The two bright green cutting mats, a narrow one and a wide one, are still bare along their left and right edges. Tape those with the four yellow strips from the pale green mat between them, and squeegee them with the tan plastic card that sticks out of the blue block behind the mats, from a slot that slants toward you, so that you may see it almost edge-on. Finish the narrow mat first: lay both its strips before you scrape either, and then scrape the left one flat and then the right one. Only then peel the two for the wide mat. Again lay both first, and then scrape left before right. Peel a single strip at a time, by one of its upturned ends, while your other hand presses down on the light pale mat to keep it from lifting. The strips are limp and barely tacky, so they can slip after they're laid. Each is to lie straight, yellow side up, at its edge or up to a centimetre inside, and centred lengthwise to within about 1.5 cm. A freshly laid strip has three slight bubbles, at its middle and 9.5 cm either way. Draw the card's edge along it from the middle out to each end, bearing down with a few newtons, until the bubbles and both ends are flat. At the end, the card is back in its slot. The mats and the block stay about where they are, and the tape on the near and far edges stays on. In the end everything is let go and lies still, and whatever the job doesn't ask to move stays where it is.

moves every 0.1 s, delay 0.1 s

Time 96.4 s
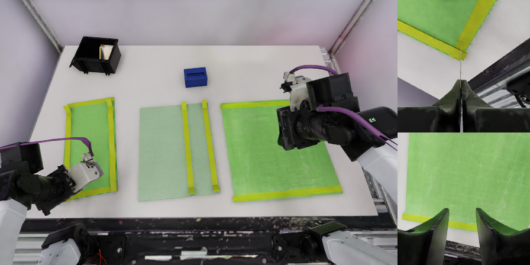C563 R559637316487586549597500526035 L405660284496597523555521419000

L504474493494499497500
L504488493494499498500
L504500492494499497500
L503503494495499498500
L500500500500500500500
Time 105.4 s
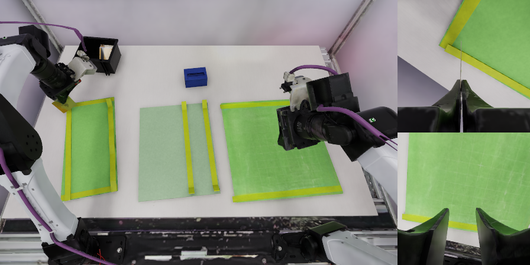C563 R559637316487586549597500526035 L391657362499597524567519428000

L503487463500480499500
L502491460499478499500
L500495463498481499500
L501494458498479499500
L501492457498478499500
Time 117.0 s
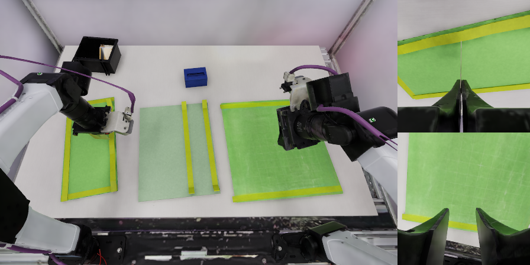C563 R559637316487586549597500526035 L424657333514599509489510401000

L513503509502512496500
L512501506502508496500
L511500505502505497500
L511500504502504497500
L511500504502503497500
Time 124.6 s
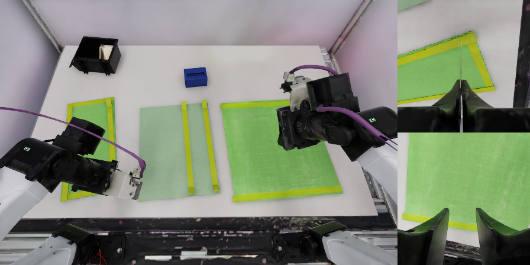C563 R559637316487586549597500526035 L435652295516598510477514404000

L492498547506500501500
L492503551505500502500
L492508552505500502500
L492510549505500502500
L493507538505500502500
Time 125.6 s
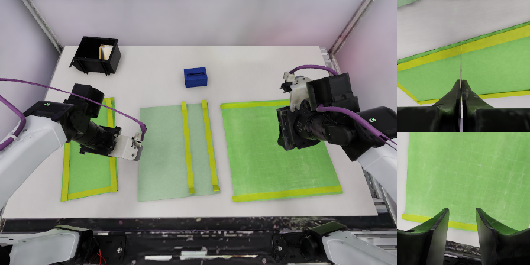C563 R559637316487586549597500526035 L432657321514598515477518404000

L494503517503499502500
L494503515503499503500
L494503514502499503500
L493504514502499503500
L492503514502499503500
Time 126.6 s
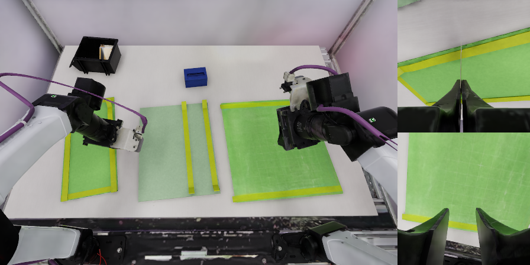C563 R559637316487586549597500526035 L431659328514598517477520405000

L494501503501498502500
L494501503
L496501502
L498501501
L499501500
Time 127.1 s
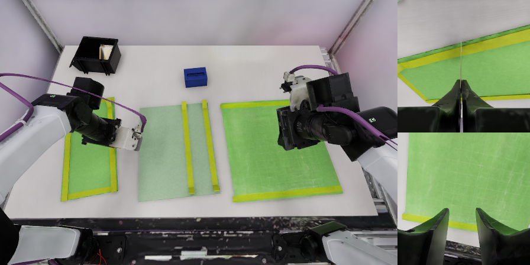C563 R559637316487586549597500526035 L430659329512598519478521405000

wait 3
L501502499
L501507500
L501511500
L501515500
L499515509
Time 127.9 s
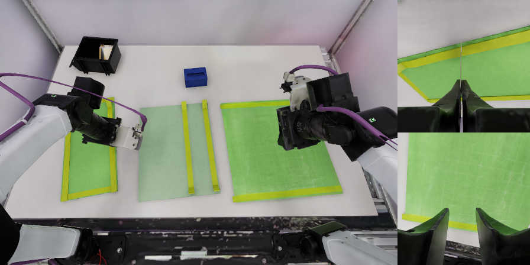C563 R559637316487586549597500526035 L430660330512597520478522405000

L496515518
L494513529
L492510534
L492510533
L493510531497502500500
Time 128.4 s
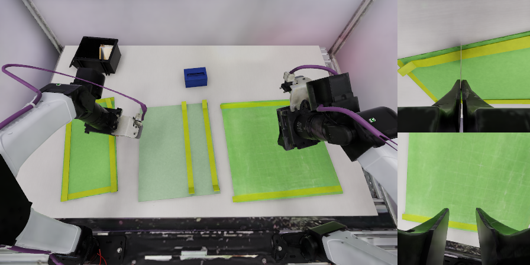C563 R559637316487586549597500526035 L428662341511597521480523405001

L493510529496503500500
L494511529496503500500
L494512526495503499500
L494514526495502499500
L495515522494502499500
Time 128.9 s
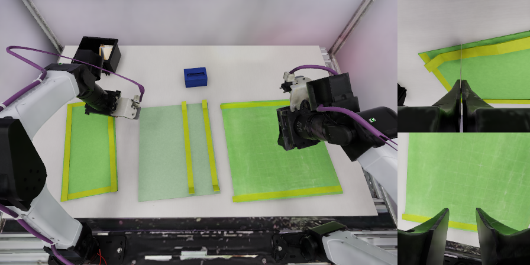C563 R559637316487586549597500526035 L424662357510597523479525405000

L496513519494502499500
L497512511493503499500
L498512506493503498500
L499513503493502498500
L499513503493502498500
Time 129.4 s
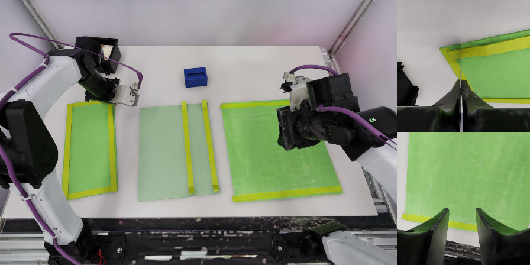C563 R559637316487586549597500526035 L422662368509597524479525406000

L500514504494502498500
L499514504494502498500
L499514504494502498500
L499514505494502498500
L501502500493502498500
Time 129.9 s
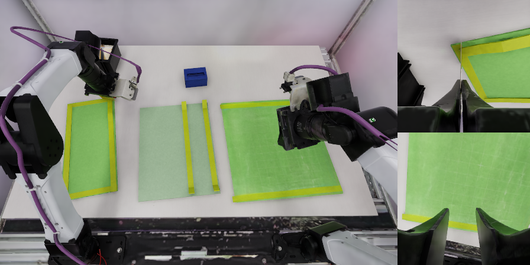C563 R559637316487586549597500526035 L421662374509597524479525406000

L502490494493502498500
L503476492494502498500
L504468490495502498500
L504476490496502498500
L504493488494502498500
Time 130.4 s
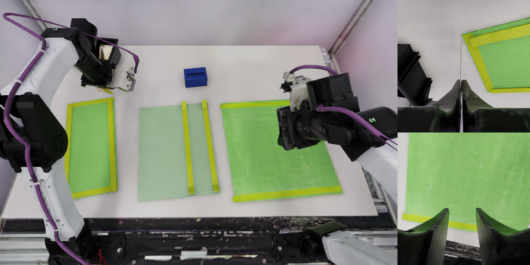C563 R559637316487586549597500526035 L420654376509597523479525405001

L504507486493502498500
L504508488494502498500
L500500500500500500500
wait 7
L503499485
L507498470499500500500
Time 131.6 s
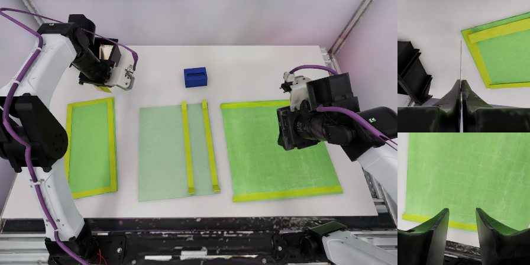C563 R559637316487586549597500526035 L420653375509597522479523405000

L508497461
L510485458501501499500
L512477461505501499500
L514480463505501499500
L515489460503501499500
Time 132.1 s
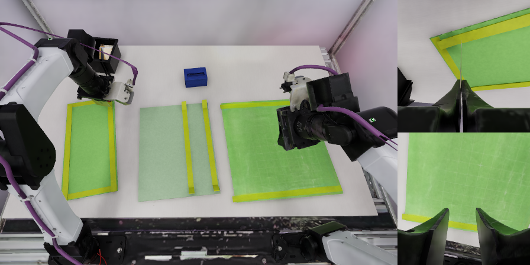C563 R559637316487586549597500526035 L421655361509598517479519404000

L515496459
L513500462
L513503460
L512503464502500499500
L511505464
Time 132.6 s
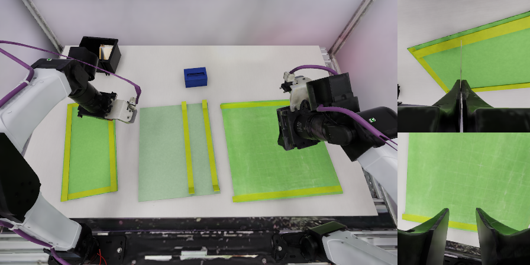C563 R559637316487586549597500526035 L425655346510598517478519404000

L509502475
L508502479
L507503482
L507504479
L507503480
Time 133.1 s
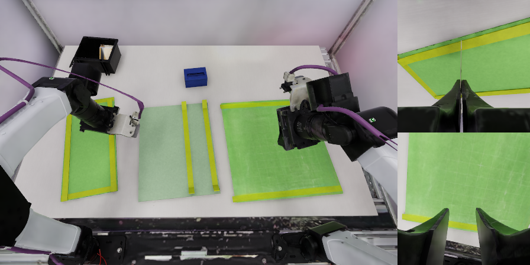C563 R559637316487586549597500526035 L427658337510598517478519404000

L506501484501500499500
L505501486
L505501486
L505502485
L506502484
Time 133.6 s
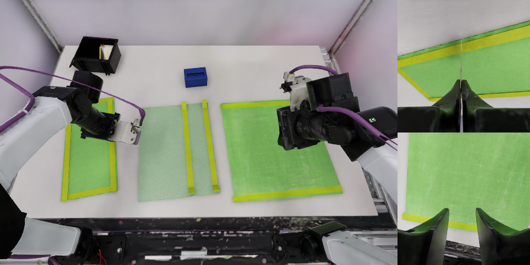C563 R559637316487586549597500526035 L428659333510598517478519404000

L505501487
L504500490
L504500493
L504500493
L503500493
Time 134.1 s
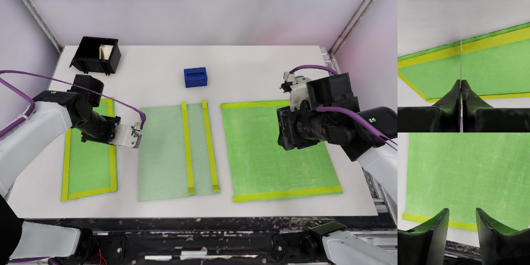C563 R559637316487586549597500526035 L429660331511598518478520404000

L503500492
L503499493
L502499496
L501500498
hold
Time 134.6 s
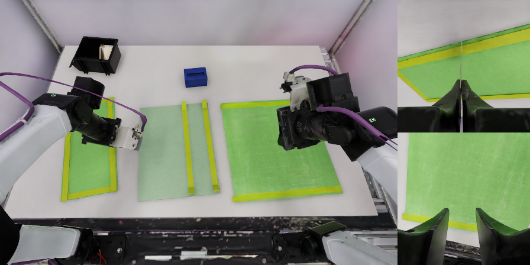C563 R559637316487586549597500526035 L429659330511598519478521405000

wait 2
L500503500
L500507500
L500511500
L500514502
L498512515
L496509528
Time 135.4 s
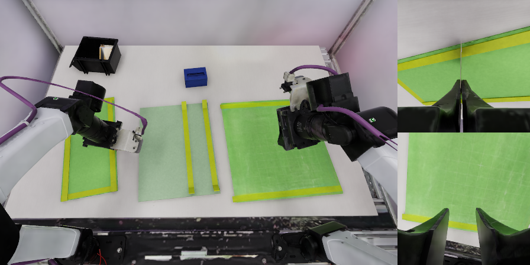C563 R559637316487586549597500526035 L429662328511598518478520404000

L494509539
L492509546
L490508544
L491510542
L491511540498503499500
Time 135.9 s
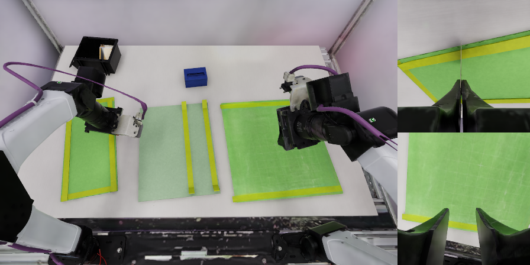C563 R559637316487586549597500526035 L428662341510597520479522405000

L492512539497503499500
L491514537497503499500
L491513535496503499500
L492512532496503499500
L492513528495502499500
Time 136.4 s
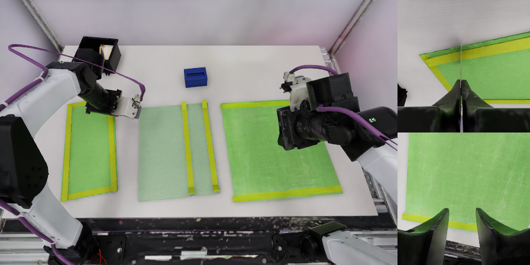C563 R559637316487586549597500526035 L425662358510597522479524405000

L493512521494502499500
L494513515494502498500
L494513512495502498500
L495513511495502498500
L495514512495502498500
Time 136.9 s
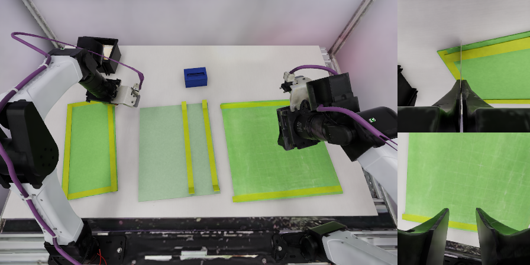C563 R559637316487586549597500526035 L423662366510597522478523405000

L495514514495502499500
L495515514495502498500
L494515514495502498500
L495503508495502498500
L496491503496502498500
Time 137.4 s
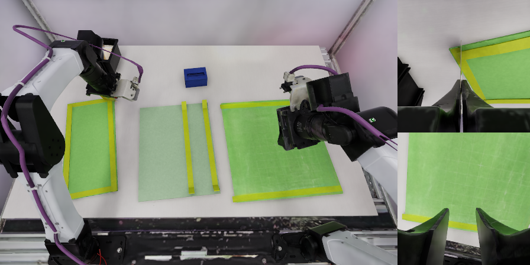C563 R559637316487586549597500526035 L422662373510597521478523405000

L498479499496502498500
L499470499497502498500
L499478499497501498500
L499494497496501499500
L499510494494501499500
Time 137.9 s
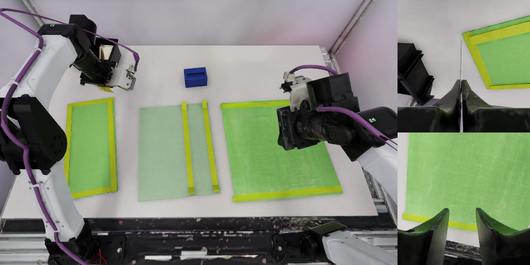C563 R559637316487586549597500526035 L422652375510597522478524405000

L499513495494501499500
L500500500500500500500
L500500500
hold
L498500501
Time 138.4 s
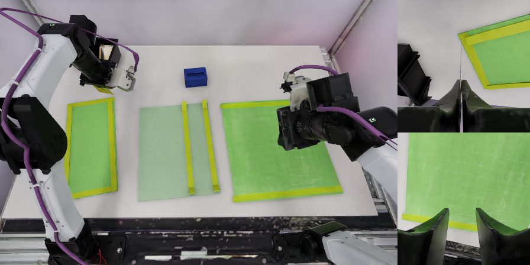C563 R559637316487586549597500526035 L422652373510597520478522405000

L498497502
L498497502
L498497502
L498497502
L499497501
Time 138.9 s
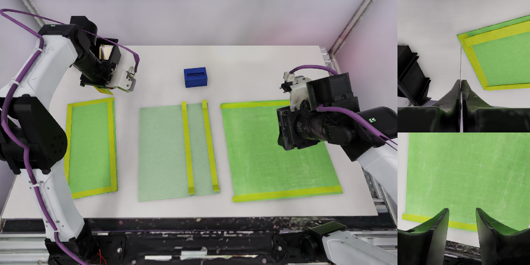C563 R559637316487586549597500526035 L422653373510597520478522405000

L500497500
L500497500
L500497500
L500497500
L500497500
L500498500
L500498500
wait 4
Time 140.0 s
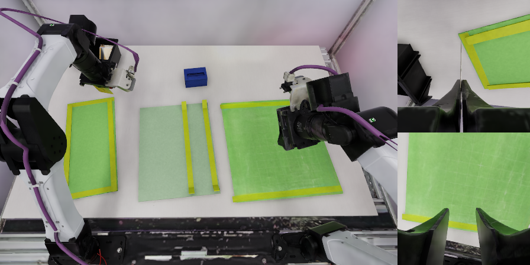C563 R559637316487586549597500526035 L422652374510597521478523405000

hold
L502490498
L505479496
L519477497503498500500
L532478499506496499500
L539486499507496499500
L545493501508495499500
L544498505509493499500
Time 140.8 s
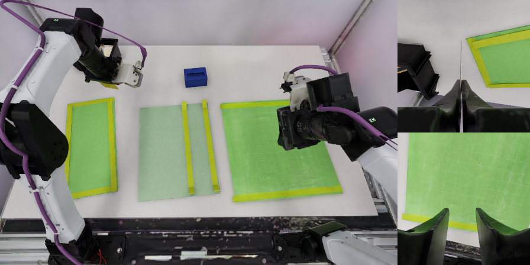C563 R559637316487586549597500526035 L430645373511596526479528406000

L541501508510492499500
L543499510511491499500
L544497511512491499500
L543494512513491498500
L543494511514491498500
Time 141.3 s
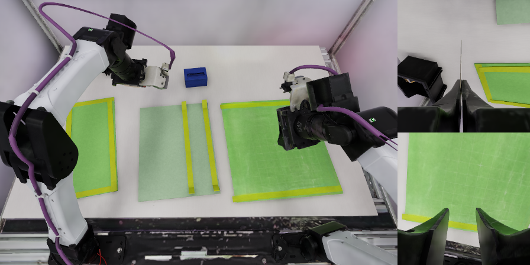C563 R559637316487586549597500526035 L448646373510593536484537408000

L543494511514490498500
L542493512514490498500
L544493512514490498500
L544496513513490498500
L544498514513490499500
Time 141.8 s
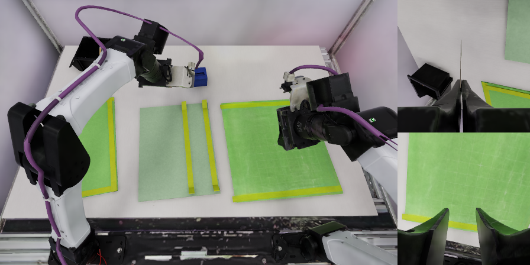C563 R559637316487586549597500526035 L466644374510587549491549414000

L545501516513490499500
L547504517513490499500
L546507516512490499500
L546507516512490499500
L547505516513490498500
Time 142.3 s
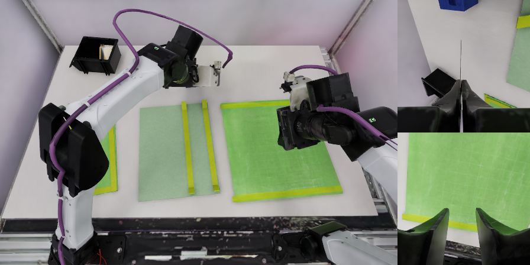C563 R559637316487586549597500526035 L483642375508580560497560420000

L545504516513490498500
L542508516512491499500
L537511516511491499500
L530514516509492500500
L519514513507493500500
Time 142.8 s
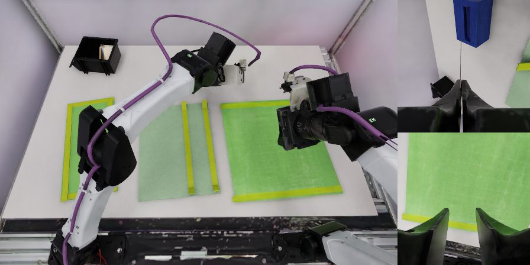C563 R559637316487586549597500526035 L499641378506572569503569428000

L510517513505494501500
L503518512503495501500
L502519514503496501500
L503520515503497500500
L503520515503497500500
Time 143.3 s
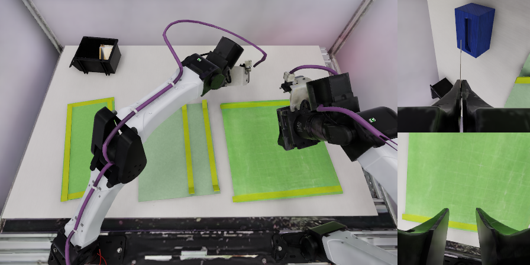C563 R559637316487586549597500526035 L503644380503569572506572430000

L503519515503497500500
L502521515503497501500
L501521515502498501500
L500517514502498501500
L499514513503497501500
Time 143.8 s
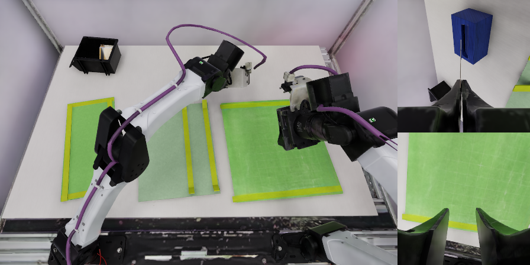C563 R559637316487586549597500526035 L504648382504569572506572431000

L500511512503498501500
L501511511503498501500
L501512510502498501500
L500512510502498501500
L500511508
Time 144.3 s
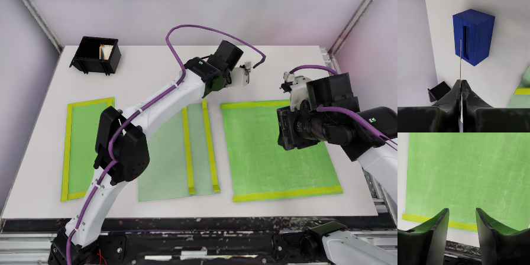C563 R559637316487586549597500526035 L504648383503568573507573432000

L499507506
L499500504
L500495502
L501494501
L500496500
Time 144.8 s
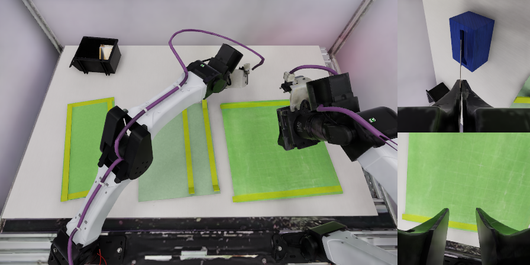C563 R559637316487586549597500526035 L504652385501568574507573432000

L500497499
L500498499
L500498499
L500498499
L500498499
L500498499
L500498499
L500498499
L500498499
L500498499
L500498499
L500498499
hold
L500504499
L499508500
L499512500
L499512500
L499511502
L500508505
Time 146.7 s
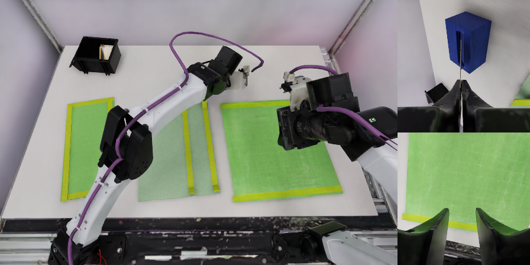C563 R559637316487586549597500526035 L504654385501568573506573432000

L499510507
L499512508
L499514507
L501514505
L502514503
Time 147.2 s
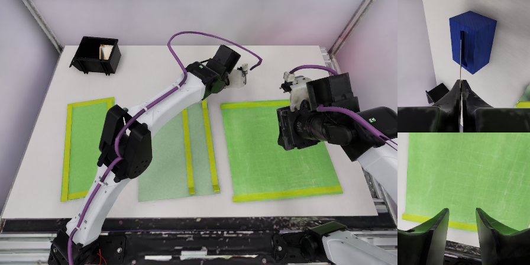C563 R559637316487586549597500526035 L503653387501567574507574433000

L503515502
L503515502
L503515502
L503515501
L502515501
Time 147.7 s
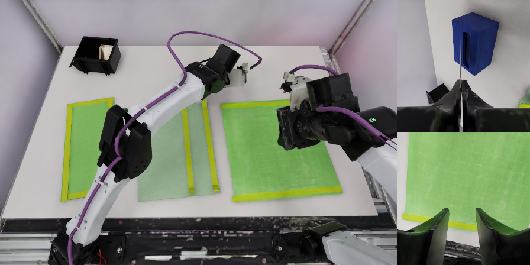C563 R559637316487586549597500526035 L503653387502566575508575434000

L500513500
L499508499
L499503499
hold
hold
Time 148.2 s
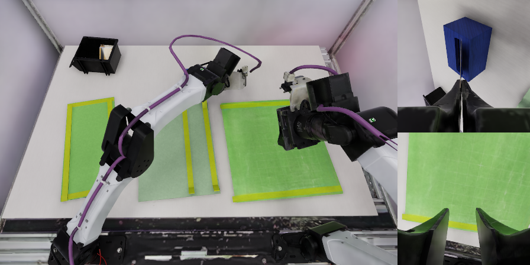C563 R559637316487586549597500526035 L504657387502567574507574433000

hold
hold
L498500499
L498500499
L498500498
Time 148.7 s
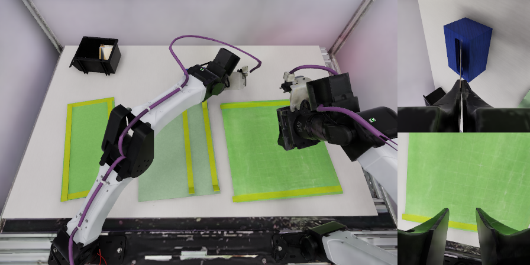C563 R559637316487586549597500526035 L504657388502567574507574433000

L498500498
L498500498
L499499498
L499499498
L499499498
L499499498
L499499498
L499499498
L498501501
L498503504
L498505506
L498506509
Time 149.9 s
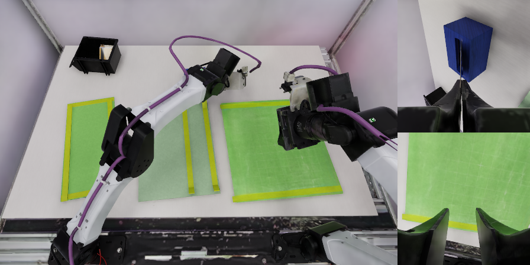C563 R559637316487586549597500526035 L503657388502567574507574433000

L500508511
L503509512
L504508511
L505507510
L504507509
